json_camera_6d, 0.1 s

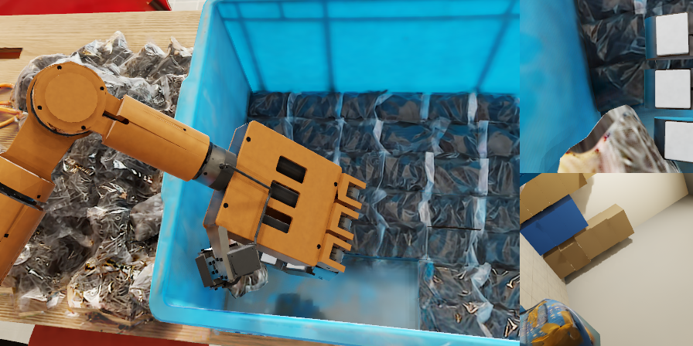R 444 317 486, 20 -74 65, -98 -11 18, 114, tips -129 -30 147, -226 -162 112, -204 -195 108, -175 -220 96. L -22 103 641, -60 22 77, 69 -34 64, 42, tips -134 59 129, -142 114 126, -113 136 125, -86 158 115. Camera 758, -17 -35 -92
{"right": {"position": [0.444, 0.317, 0.486], "rotation": [0.060, 0.668, 0.742, -0.977, -0.113, 0.181], "gripper": 0.114, "thumb": [-0.129, -0.030, 0.147], "index": [-0.226, -0.162, 0.112], "middle": [-0.204, -0.195, 0.108], "ring": [-0.175, -0.220, 0.096]}, "left": {"position": [-0.022, 0.103, 0.641], "rotation": [-0.403, -0.914, -0.050, 0.692, -0.340, 0.638], "gripper": 0.042, "thumb": [-0.134, 0.059, 0.129], "index": [-0.142, 0.114, 0.126], "middle": [-0.113, 0.136, 0.125], "ring": [-0.086, 0.158, 0.115]}}

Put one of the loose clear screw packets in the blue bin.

{"right": {"position": [0.442, 0.318, 0.487], "rotation": [0.059, 0.669, 0.741, -0.977, -0.114, 0.181], "gripper": 0.114, "thumb": [-0.129, -0.030, 0.147], "index": [-0.225, -0.162, 0.112], "middle": [-0.203, -0.194, 0.109], "ring": [-0.175, -0.220, 0.096]}, "left": {"position": [-0.017, 0.114, 0.666], "rotation": [-0.378, -0.925, -0.045, 0.702, -0.318, 0.637], "gripper": 0.041, "thumb": [-0.134, 0.059, 0.129], "index": [-0.142, 0.114, 0.126], "middle": [-0.113, 0.136, 0.125], "ring": [-0.086, 0.158, 0.115]}}
